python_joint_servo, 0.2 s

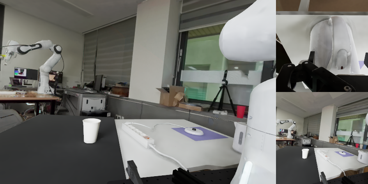R joints -68 29 2 -122 60 144 -125, 302 -504 141, 53 6 -85, -10 100 1, 88. Camera -168 338 311, 96 -27 -4, -27 -96 10
arm.servo_j([-1.187, 0.500, 0.030, -2.128, 1.040, 2.517, -2.178])
arm.gripper.move(0.088)

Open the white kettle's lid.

arm.servo_j([-1.179, 0.380, -0.019, -2.201, 0.990, 2.481, -2.042])
